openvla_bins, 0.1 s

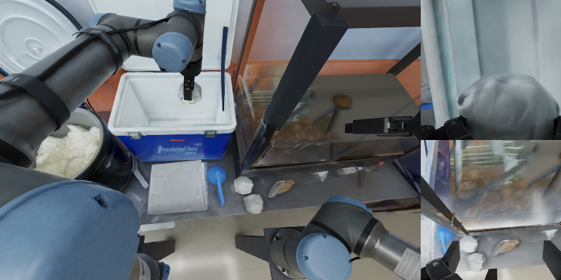R 345 -25 395, -7 -2 100, 100 1 7, 88. L -80 -174 673, -11 46 88, 3 -89 46, 69. Camera 942, 3 -47 -88

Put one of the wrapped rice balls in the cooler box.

128 128 128 128 128 128 255 135 137 159 120 127 116 173
